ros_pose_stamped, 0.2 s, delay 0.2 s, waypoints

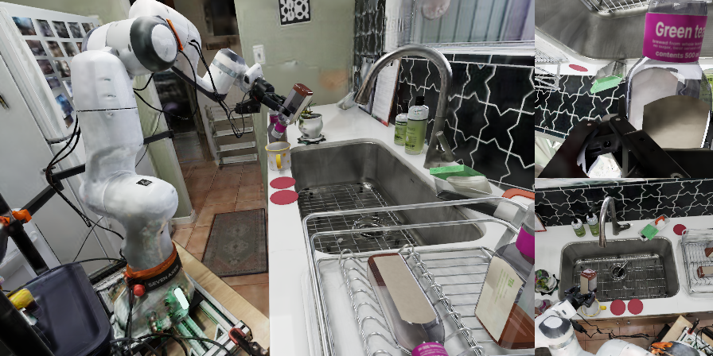R 589 -2 461, 10 -84 -53, 95 24 -20, 59. Camera -119 -617 675, 60 67 -44, 70 -71 -13
pose: {position: {x: 0.5895, y: -0.0018, z: 0.4613}, orientation: {x: 0.499, y: 0.720, z: -0.360, w: 0.322}}
gripper: {position: 0.0593}

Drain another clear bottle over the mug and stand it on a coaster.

pose: {position: {x: 0.5896, y: -0.0022, z: 0.4605}, orientation: {x: 0.499, y: 0.719, z: -0.361, w: 0.322}}
gripper: {position: 0.0196}
